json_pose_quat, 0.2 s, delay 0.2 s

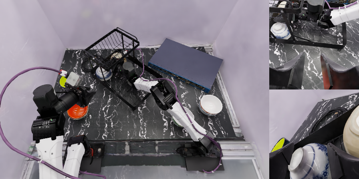R 529 227 89, 67 73 9, 57 -44 -69, 62. L 209 232 285, 79 -54 -27, -56 -83 0, 31. Camera -126 25 850, 51 2 -86, 0 -100 -2
{"right": {"position": [0.529, 0.227, 0.089], "rotation": [0.528, -0.676, -0.020, -0.514], "gripper": 0.062}, "left": {"position": [0.209, 0.232, 0.285], "rotation": [0.179, 0.762, -0.235, 0.576], "gripper": 0.031}}

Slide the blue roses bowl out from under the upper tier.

{"right": {"position": [0.521, 0.241, 0.084], "rotation": [0.521, -0.692, -0.032, -0.498], "gripper": 0.063}, "left": {"gripper": 0.030}}
